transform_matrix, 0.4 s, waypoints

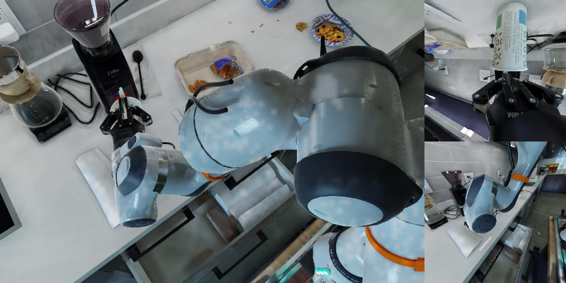R 654 217 144, 90 -41 -15, 41 91 -1, 8. Camera 149 327 836, 34 -29 -89, -63 -77 0
matrix: -0.138 0.414 0.900 0.654 0.052 0.910 -0.411 0.217 -0.989 -0.010 -0.147 0.144; gripper: 0.008

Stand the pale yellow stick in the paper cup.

matrix: -0.129 0.417 0.900 0.657 0.058 0.909 -0.413 0.218 -0.990 -0.001 -0.142 0.142; gripper: 0.000
